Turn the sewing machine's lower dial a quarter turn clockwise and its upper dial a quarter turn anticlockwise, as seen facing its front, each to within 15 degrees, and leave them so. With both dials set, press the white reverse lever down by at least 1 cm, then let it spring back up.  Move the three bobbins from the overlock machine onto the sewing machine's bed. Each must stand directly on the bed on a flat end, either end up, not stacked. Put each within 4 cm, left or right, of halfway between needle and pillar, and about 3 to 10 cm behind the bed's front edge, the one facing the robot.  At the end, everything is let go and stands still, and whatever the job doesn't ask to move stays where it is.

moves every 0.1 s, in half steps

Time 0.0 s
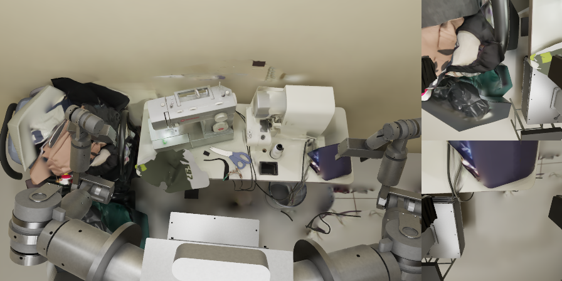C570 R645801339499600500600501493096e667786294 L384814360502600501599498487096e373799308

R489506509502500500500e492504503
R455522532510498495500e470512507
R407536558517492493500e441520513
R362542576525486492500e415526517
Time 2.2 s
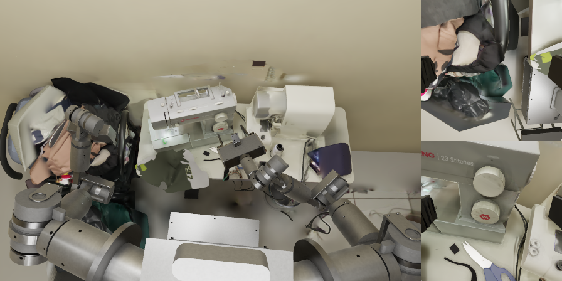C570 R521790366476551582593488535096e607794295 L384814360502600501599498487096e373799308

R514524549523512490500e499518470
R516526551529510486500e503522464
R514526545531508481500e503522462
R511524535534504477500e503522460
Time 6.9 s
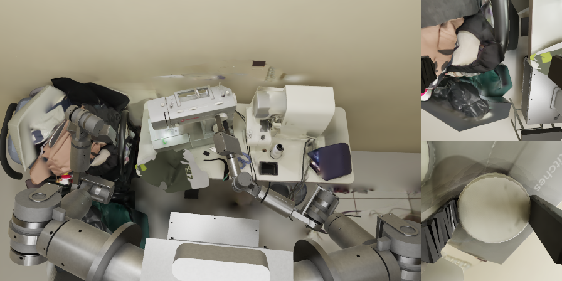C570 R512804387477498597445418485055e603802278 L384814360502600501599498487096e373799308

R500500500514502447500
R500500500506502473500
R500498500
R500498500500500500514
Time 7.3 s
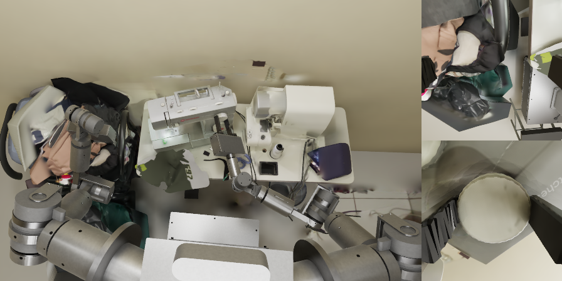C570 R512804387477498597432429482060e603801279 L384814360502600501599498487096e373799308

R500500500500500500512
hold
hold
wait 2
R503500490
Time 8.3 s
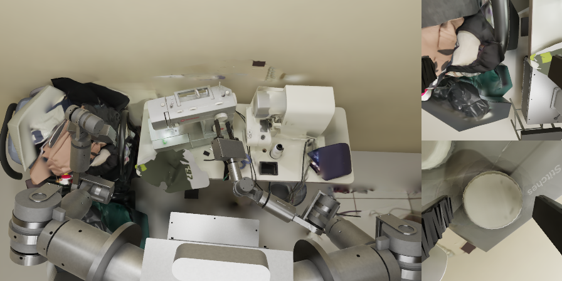C570 R513804381477498597432429482066e604804273 L384814360502600501599498487096e373799308

R504512478496500496495
R501518488493500493493
R499524494489498489493
R498526496489498489495
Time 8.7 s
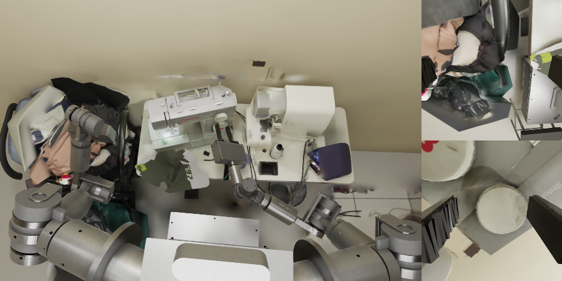C570 R513809379476506597427433486057e605805271 L384814360502600501599498487096e373799308

R498526498489500491500
R498526498487500491500
R498524498489500489500
R498512500496500494500
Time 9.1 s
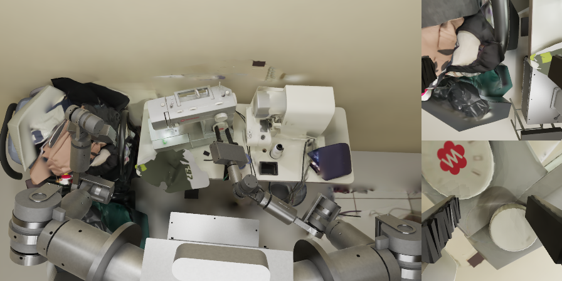C570 R513814378477515596423437491055e604804271 L384814360502600501599498487096e373799308

R498512500496500496500
R500518498491500493500
R498514498491500493500
R498514500494500495500
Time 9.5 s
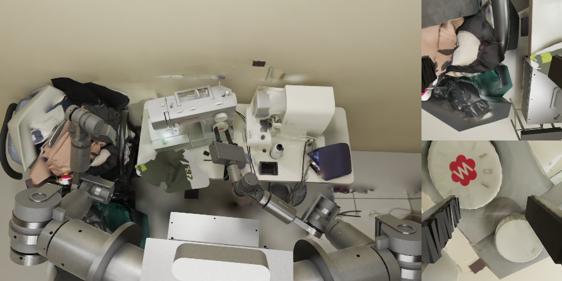C570 R513817378478521595420441495055e603804271 L384814360502600501599498487096e373799308

R498514500494498495500
R498512500494498495500
R500510500496500494500
R500510500496500494500
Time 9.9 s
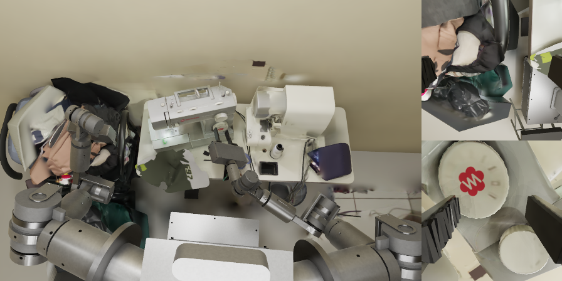C570 R512820378478527594417444497055e602804272 L384814360502600501599498487096e373799308

R498510500
R498508500498500496500
R500508498496500496500
R500506498496500496500
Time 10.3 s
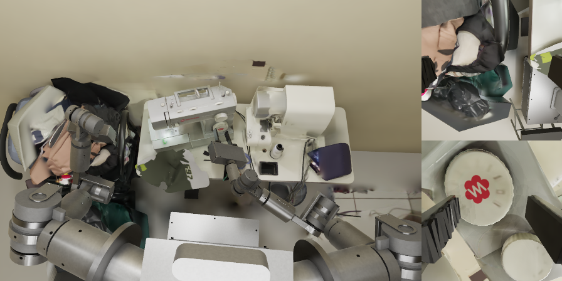C570 R512822378479530593416446498055e602803272 L384814360502600501599498487096e373799308

R500506500
R498504500
R498504500498500498500
R498504500
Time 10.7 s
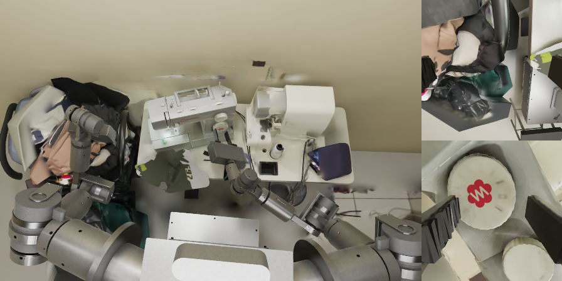C570 R512823378479531593415447499055e601803272 L384814360502600501599498487096e373799308

R500504500498500498500
R500506500
R500504500498500498500
R500504498498500496500
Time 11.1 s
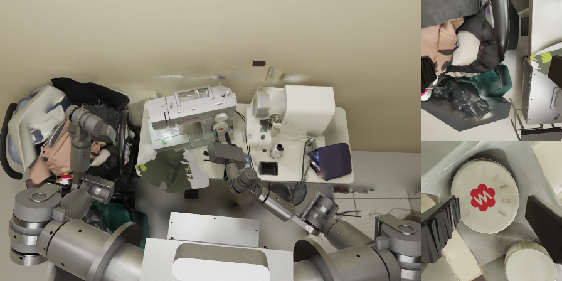C570 R512824378480533592414449500055e601803273 L384814360502600501599498487096e373799308

R498504500
R498504500498498498500
R500504500
R500504500498500498500
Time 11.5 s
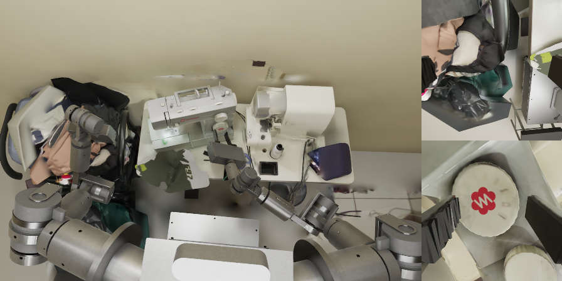C570 R512825378480535591413450500055e600803273 L384814360502600501599498487096e373799308

R500504500
R500502500
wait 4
R499500506
R497500512
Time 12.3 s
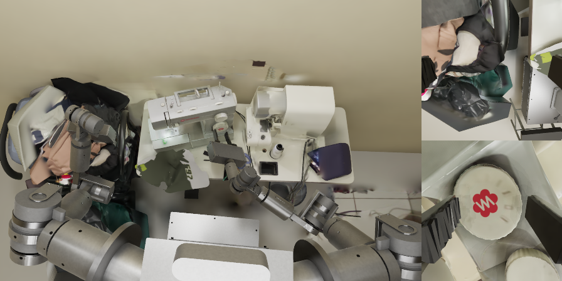C570 R512826379480536591413450500055e600802274 L384814360502600501599498487096e373799308

R497500512
R497500510
R497498510
R499498510
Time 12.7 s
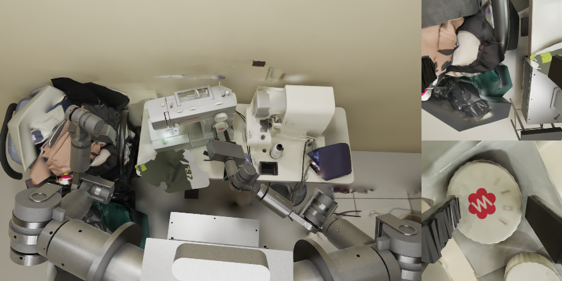C570 R511826381480536591413450500055e599802275 L384814360502600501599498487096e373799308

R499500508
R500502504
R504502502
R504502502498502504500
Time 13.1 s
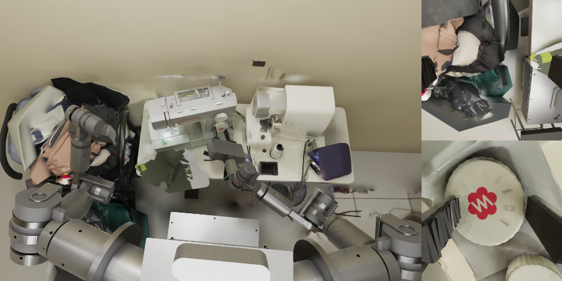C570 R512826382480536591414450501055e599801276 L384814360502600501599498487096e373799308

R504502500497504510500
R504500498496508520500
R504500500494512527500
R504502500492512529500
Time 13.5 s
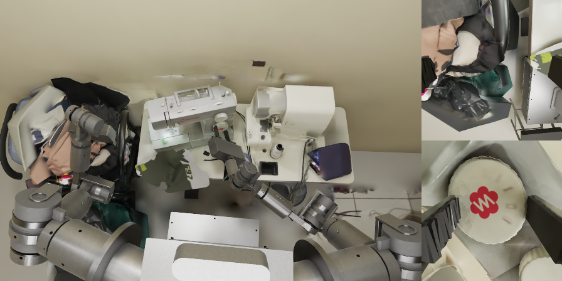C570 R512826382480536591424436508055e598802273 L384814360502600501599498487096e373799308

R502500498492512529500
R502500498492512529500
R502500498495512531500
R504500498495512531500
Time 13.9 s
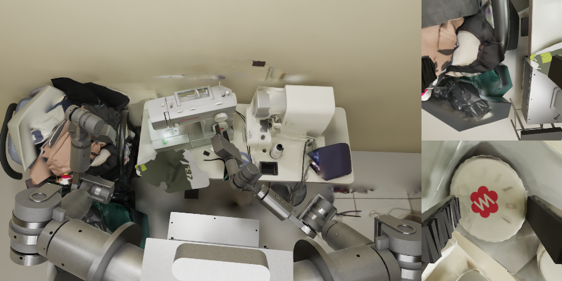C570 R513825382480536591442421518055e597802270 L384814360502600501599498487096e373799308

R502502498492512529500
R502502498492512529500
R502502498493512531500
R502502500493512531500
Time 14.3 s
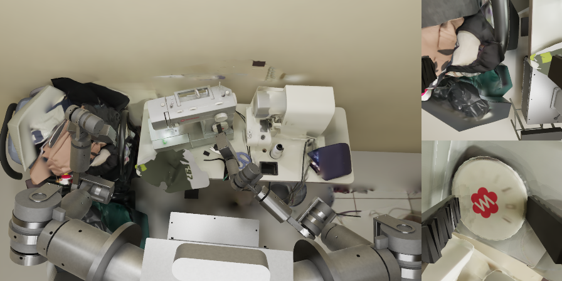C570 R513825381480536591465411528055e595803267 L384814360502600501599498487096e373799308

R502500500495512531500
R502500500495512531500
R500502498493512531500
R500502500493512533500
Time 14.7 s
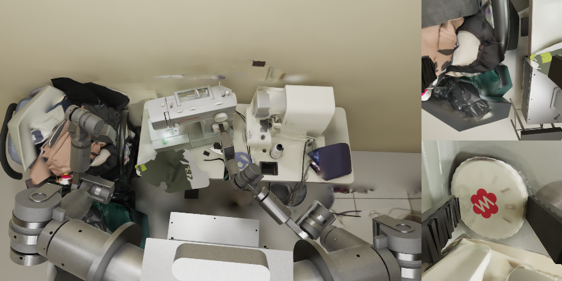C570 R513825382480535591491407534055e594803264 L384814360502600501599498487096e373799308

R502502500493512533500
R502502500493514531500
R500502500493514531500e496498498
R500502500493512531500e500500500
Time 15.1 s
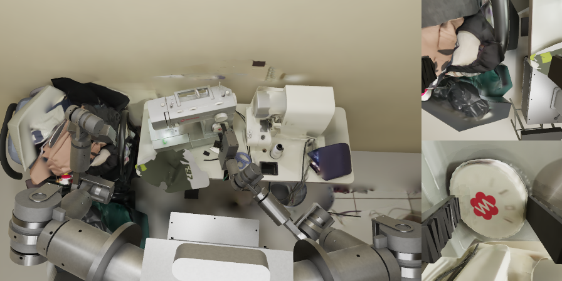C570 R513825382480536591518410539055e592802262 L384814360502600501599498487096e373799308

R502500502493512531500
R502502502493512531500
R500502500494512529500
R500502500494512529500
